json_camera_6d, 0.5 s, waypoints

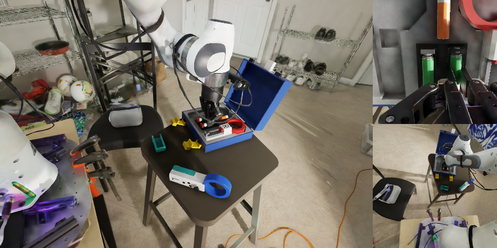R 86 -8 711, -2 77 63, 39 59 -71, 14. Camera 441, 3 -77 -64
{"arm": {"position": [0.086, -0.008, 0.711], "rotation": [0.921, -0.234, 0.311, 0.389, 0.589, -0.709], "gripper": 0.014}}

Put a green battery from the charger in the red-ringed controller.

{"arm": {"position": [0.086, -0.036, 0.686], "rotation": [0.951, -0.171, 0.257, 0.307, 0.613, -0.728], "gripper": 0.000}}
